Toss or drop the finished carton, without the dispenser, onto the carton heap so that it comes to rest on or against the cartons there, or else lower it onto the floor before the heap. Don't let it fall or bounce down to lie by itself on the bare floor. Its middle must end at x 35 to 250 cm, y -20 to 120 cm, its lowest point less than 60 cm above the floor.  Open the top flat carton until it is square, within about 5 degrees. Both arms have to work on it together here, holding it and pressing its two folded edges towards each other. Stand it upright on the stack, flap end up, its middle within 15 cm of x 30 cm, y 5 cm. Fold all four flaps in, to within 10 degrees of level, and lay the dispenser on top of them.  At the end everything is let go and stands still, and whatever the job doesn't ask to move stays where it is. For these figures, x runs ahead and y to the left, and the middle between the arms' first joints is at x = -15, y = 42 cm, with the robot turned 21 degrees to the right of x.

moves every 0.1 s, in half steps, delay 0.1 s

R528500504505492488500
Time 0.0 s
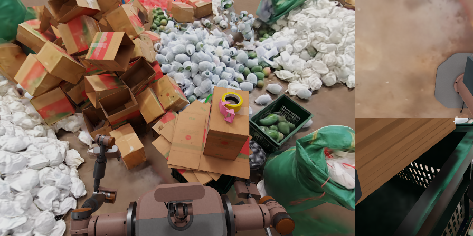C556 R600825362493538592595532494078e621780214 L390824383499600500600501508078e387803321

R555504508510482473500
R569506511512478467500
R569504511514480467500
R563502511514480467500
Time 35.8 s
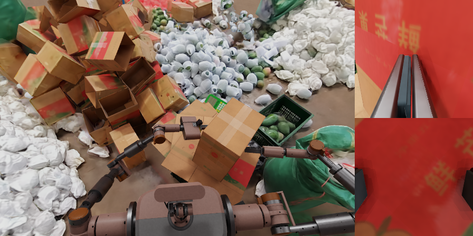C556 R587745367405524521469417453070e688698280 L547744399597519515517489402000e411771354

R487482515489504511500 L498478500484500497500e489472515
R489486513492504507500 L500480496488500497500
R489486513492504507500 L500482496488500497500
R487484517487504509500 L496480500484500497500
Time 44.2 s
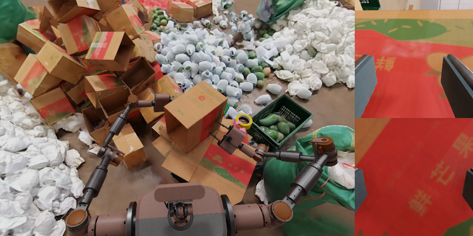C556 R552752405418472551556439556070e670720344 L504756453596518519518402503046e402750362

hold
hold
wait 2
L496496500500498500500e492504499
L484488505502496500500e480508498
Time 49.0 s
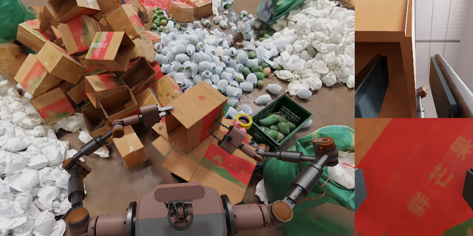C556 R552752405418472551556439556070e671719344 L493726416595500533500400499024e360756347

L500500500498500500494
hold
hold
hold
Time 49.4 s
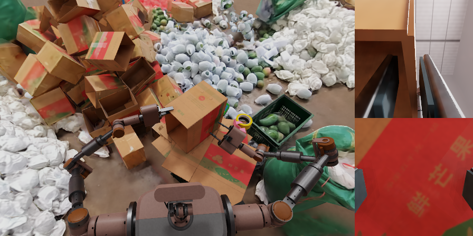C556 R552752405418472551556439556070e671719344 L493725416595500532500400500014e361757347

L500500500500500500486
L500500500500500500486
hold
hold
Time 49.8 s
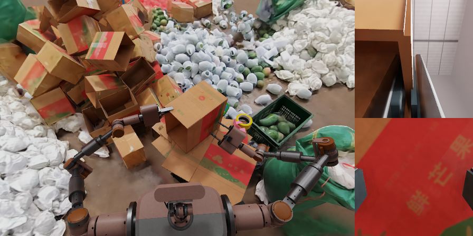C556 R552752405418472551556439556070e671719344 L493724416595499532499400501003e361757347

hold
L500492500
L500482500
L500476500e510502505
L500472500e515506507
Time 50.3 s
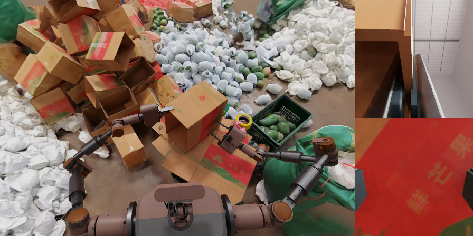C556 R552752405418472551556439556070e671719344 L493723416595500532500400500003e361756348

L500470500
L500470500
L500468500
L500468500
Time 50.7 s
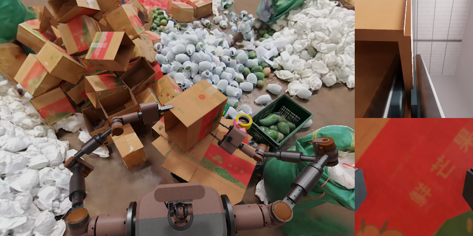C556 R552752405418472551556439556070e671719344 L493720416595502532502400500003e362756349

L500480500e508502503
L500488502e508508501
L500492500
L500496500
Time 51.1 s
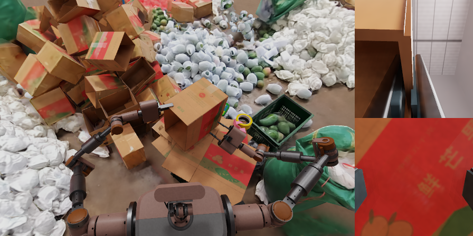C556 R552752405418472551556439556070e671719344 L493717416595502532502400500003e363755350

L500494500
L500494500
L500496500
hold
hold
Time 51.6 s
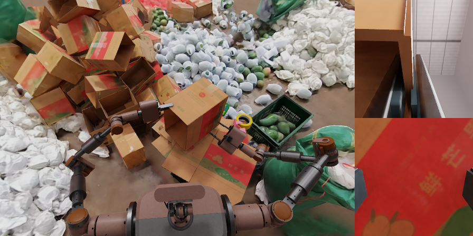C556 R552752405418472551556439556070e671719344 L493717416595501532501400500003e363756349

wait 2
L494498500e500504498
L481494507500496494498e497518492
L457488515497492490498e495536482
L434486523495488486498e494554472
L408488531495484482498e493568460
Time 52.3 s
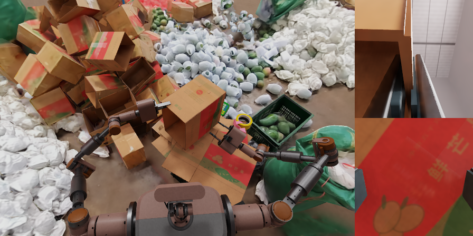C556 R552752405418472551556439556070e671719344 L488714417593497535496400502003e363761347

L382492537495480480498e492580448
L357504539495474480498e493586438
L334518539493470481498e492590426
L318532532491466483498e494590416
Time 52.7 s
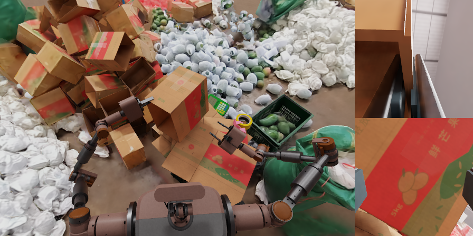C556 R552752405418472551556439556070e671719344 L463713425586486550482402504003e362776336

L305548525489462485498e497586408
L296560511489460489498e499580402
L295570497489458493498e498572398
L302574483488458495498e500562396
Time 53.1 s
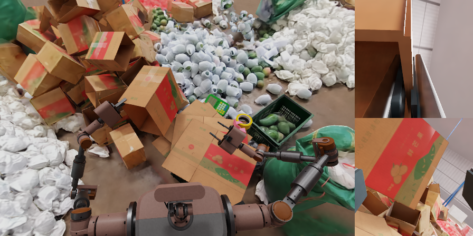C556 R552752405418472551556439556070e671719344 L423723429567483572472404504003e361793318

L315576468488460497498e500552400
L334572458488464501498e503542406
L356562455488468503498e502530418
L384550457490472503498e503522432
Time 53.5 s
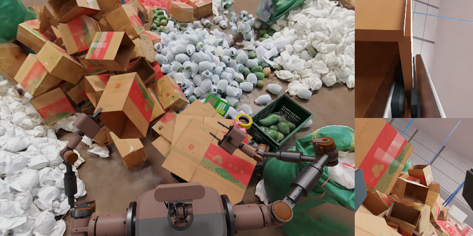C556 R552752405418472551556439556070e671719344 L387738423545489588470405504003e361803299

L415536464492480501498e502516448
L452522478496488500498e502508470
L481510491e501504488
L498502498
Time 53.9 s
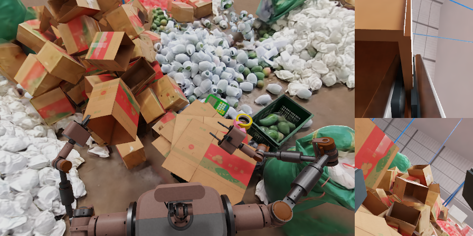C556 R552752405418472551556439556070e671719344 L372744417534494594470405504003e362806290

hold
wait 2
L502504502e498498498
L503516512e500500496
L506534526502500500498e503504492
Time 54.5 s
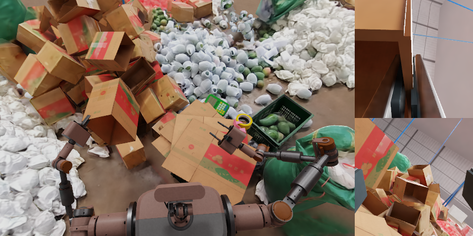C556 R552752405418472551556439556070e671719344 L372744417534493594470405504003e362806289

L509554537504498500498e509508487
L511574545504496500498e513512483
L514596549504494502498e514514479
L516616549504490504498e516514475
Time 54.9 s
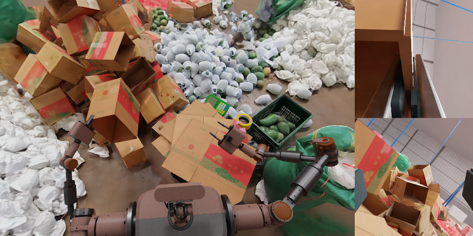C556 R552752405418472551556439556070e671719344 L373756425531490595472404499003e363807286

L519634545502486504498e518516473
L523652534498484506498e520516472
L524662524497484508498e522516472
L525668510495482510498e522514472
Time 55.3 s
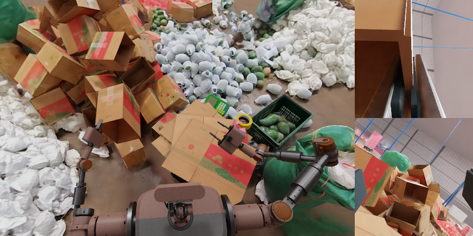C556 R552752405418472551556439556070e671719344 L376783434522489597478403494003e367810281

L526668496493482513498e520514472
L529660484491482517498e520512472
L534648473492484527498e524512476
L526628470491486509498e520510478
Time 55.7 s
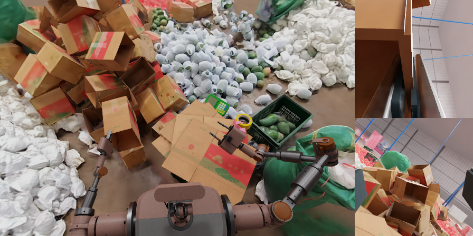C556 R552752405418472551556439556070e671719344 L381815432509495599491400496003e370813276

L522604468491488515498e515508483
L518578473493492513498e511506485
L511546483496496504498e507504491
L506520494e504502498
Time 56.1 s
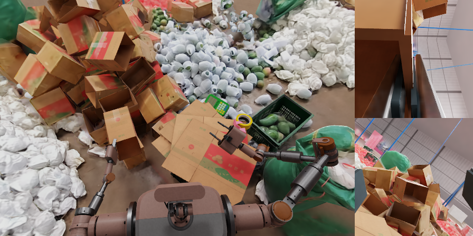C556 R552752405418472551556439556070e671719344 L385834427502500600499400500003e373814273

L502504498
hold
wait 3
L502502500
L500504500
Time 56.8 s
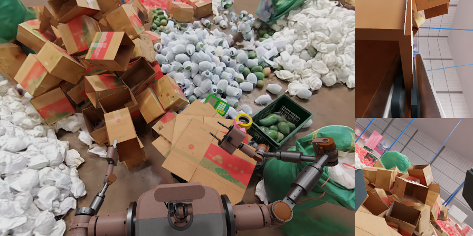C556 R552752405418472551556439556070e671719344 L385835426502501600499400501003e374814272

L500504500
L500506500
L500506500
L500506500
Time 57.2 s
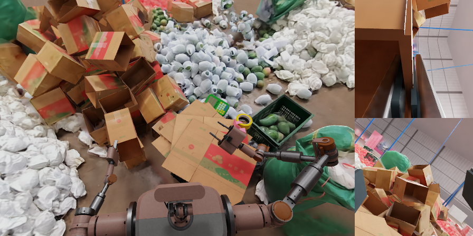C556 R552752405418472551556439556070e671719344 L386836426502501600499400501003e374814272

L500504502
L500504502
L500504500
L500506500
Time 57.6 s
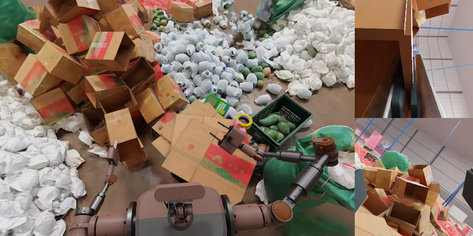C556 R552752405418472551556439556070e671719344 L386837426502501600499400501003e373814273

L500504500
L500502500500500500540
L500502500500500500540
L500502500500500500540
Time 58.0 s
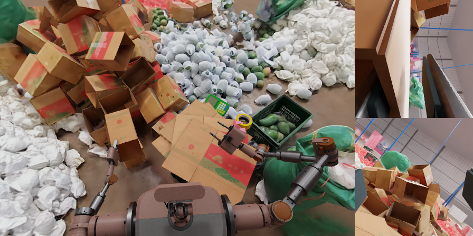C556 R552752405418472551556439556070e671719344 L386837427501500600499400500018e373814273

L500504498500500500533
L500502500500500500520
hold
hold
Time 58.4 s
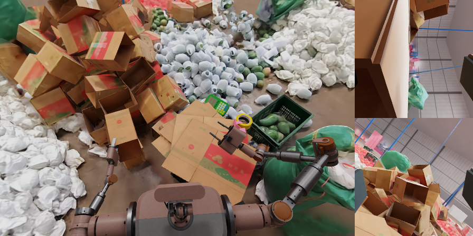C556 R552752405418472551556439556070e671719344 L385837427501500600499400500074e372814273

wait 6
L497500460e481492465
L498500388e445472408
L500502370e436462397
L504506425e464476443
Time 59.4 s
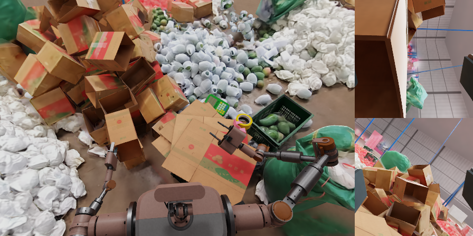C556 R552752405418472551556439556070e671719344 L384836414500499600500400499074e367811265

L502502480
hold
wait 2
R504504500502500498500e502498498
R514510499504502494500e504490494
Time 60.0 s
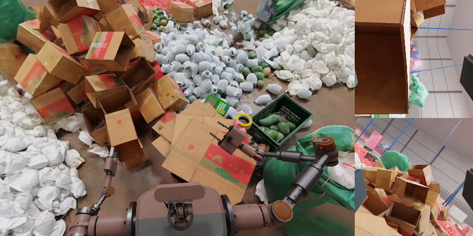C556 R552752405418472551556439556070e671719344 L385837408501500600500400500074e363809258

R528520496507504487500e505480490
R543530491511504483500e509472485
R561536487514506479500e510466479
R575542486518506475500e514458473
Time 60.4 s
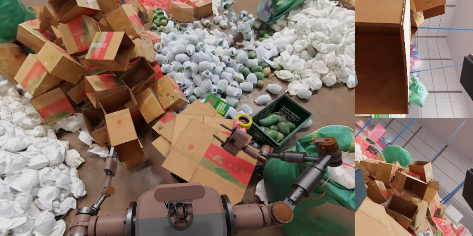C556 R558757403417477551551431551070e672715341 L385837408501500600500400500074e363809258

R589546481520506470500e514454469
R603548476522506466500e515452463
R612546469522506466500e517450457
R620544463522506466500e517452455
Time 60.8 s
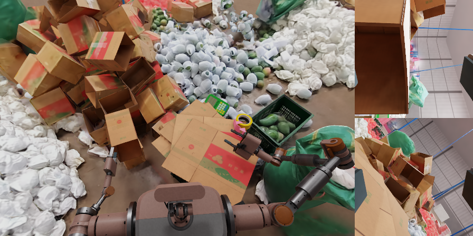C556 R576766399415488552536415538070e675706335 L385837408501500600500400500074e363809258

R627542456520506466500e516452451
R629538450518506467500e514454447
R628532444518506467500e514458447
R622528441516504469500e512462447
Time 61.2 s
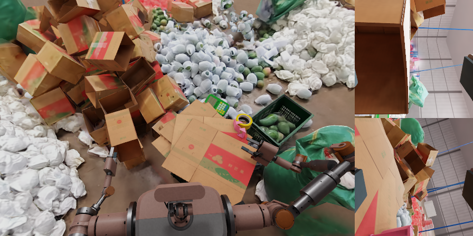C556 R601774389416500554515404523070e678697325 L385837408501500600500400500074e363809258

R616524437512502471500e512470447
R605520436510502475500e510474451
R592516439508502479500e509480457
R576514444507502481500e507484461
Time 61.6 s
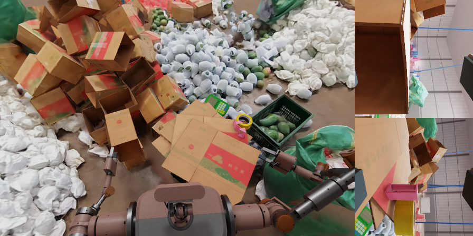C556 R623779377418511556496401514070e680691316 L385837408501500600500400500074e363809258

R561510451505502486500e506488467
R545508462503500490500e504492478
R526504478502500494500e503496488
R510502493e502498494
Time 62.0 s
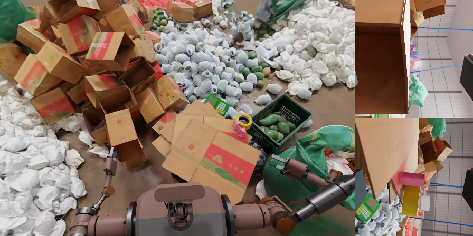C556 R634781368419517557487401511070e681689310 L385837408501500600500400500074e363809258

R502500500
hold
hold
hold
R479518492502500502484
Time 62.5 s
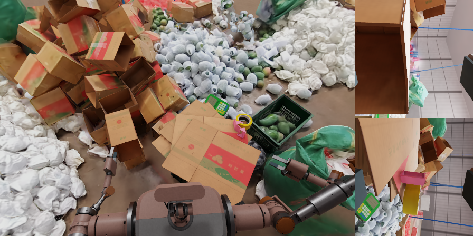C556 R635781367420517557487401511070e682689309 L385837408501500600500400500074e363809258

R459538483502498504484
R459538483500498504494
R459538485502500504482
R452544482502500504483
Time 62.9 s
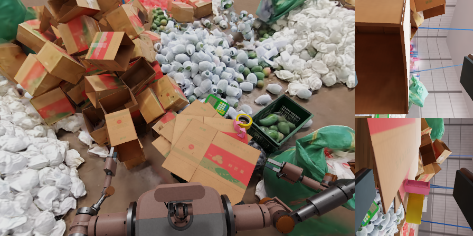C556 R629787365419515557488401508051e685695306 L385837408501500600500400500074e363809258

R459538483500500504493
R457530493500500504489
R450530498502500504490
R456518507
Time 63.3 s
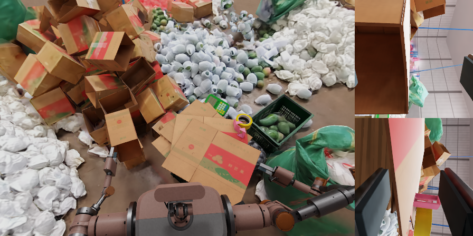C556 R619794363418512556490401507034e688705302 L385837408501500600500400500074e363809258

R469506516
R471502520
R471502518
R483502511502500506484
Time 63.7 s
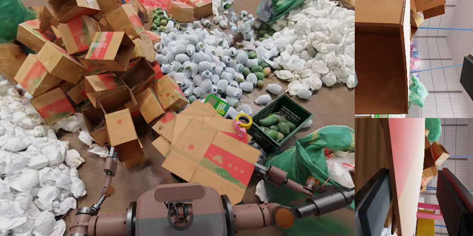C556 R613796366418511557491401506032e689710301 L385837408501500600500400500074e363809258

R496504502507500510484
R502506498507500512478
R504508498507500512482
R502506498503500508500
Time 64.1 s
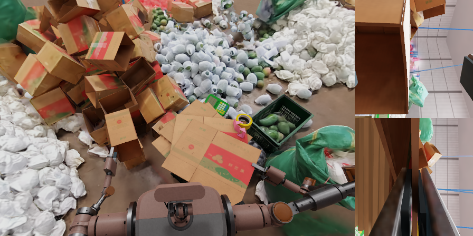C556 R611796366418504557496400501003e688714307 L385837408501500600500400500074e363809258

R500504498
R484474495490494507500
R467446492485488513498
R464440501479486518498
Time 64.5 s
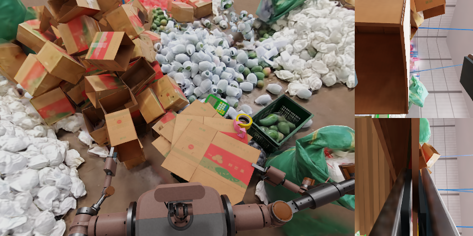C556 R610795365416503555501400506003e688714310 L385837408501500600500400500074e363809258

R471448508473484516498
R469454518471484514498
R468456522473484514498
R464460529471484512498
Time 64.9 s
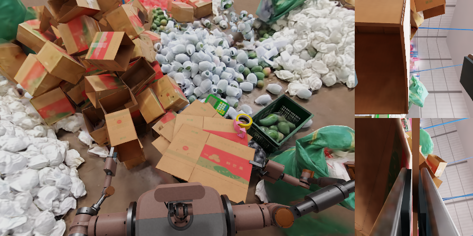C556 R604787366411503546510404524003e687707308 L385837408501500600500400500074e363809258

R462462531469484512498
R459462535471482510498
R459464537471482510498
R457464541469484508498
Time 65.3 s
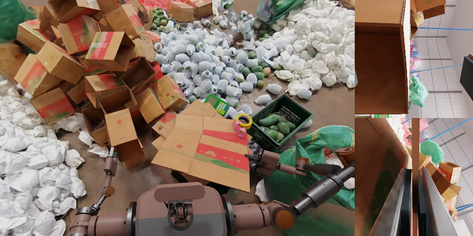C556 R597779372406504535514413547003e681699321 L385837408501500600500400500074e363809258

R457466543469484508498
R457468543469482508498
R455472545468482506498
R457476545468484504498
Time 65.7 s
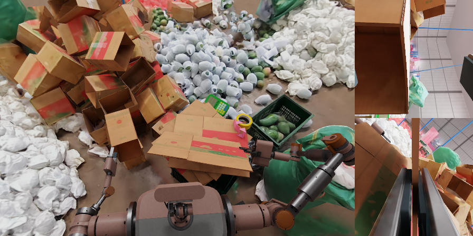C556 R588772382402505522512430571003e670693336 L385837408501500600500400500074e363809258

R457478545468484504498
R459480545468484504498
R461480543468482502498
R465484543468490502498
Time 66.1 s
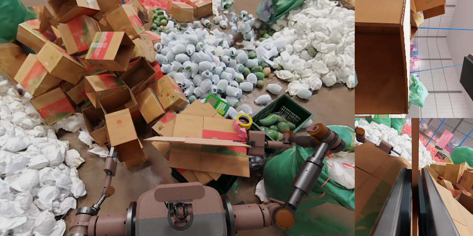C556 R580768391401506509505451587003e658690348 L385837408501500600500400500074e363809258

R467486543466496503498
R471488540464498501498
R475492536466498501498
R486496521480500502498
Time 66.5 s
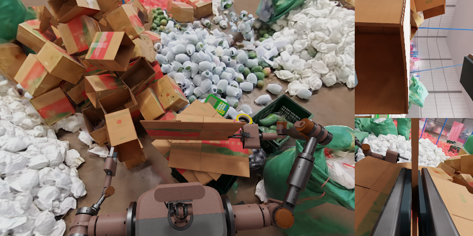C556 R574766399400506504503475597003e649690356 L385837408501500600500400500074e363809258

R491500515480500502498
R491502519468500502498
R493508517476500502498
R496514506490500501498
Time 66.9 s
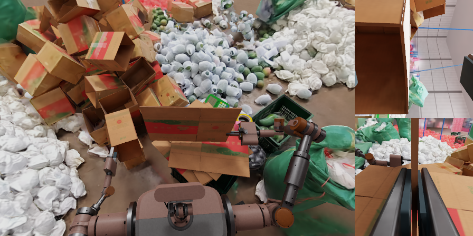C556 R572767403400506503503494600003e645691359 L385837408501500600500400500074e363809258

R500514502494500500498
R500512502
R500510504496500500498
R500508502494500500498
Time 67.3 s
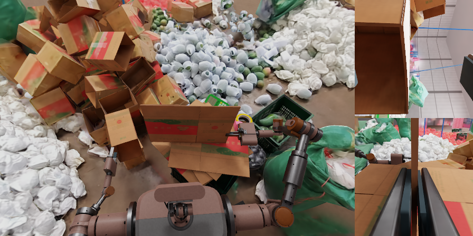C556 R572770404400507503503499600003e644693361 L385837408501500600500400500074e363809258

R500506502
R498502502498500504498
R498496502498500506498
R500496500
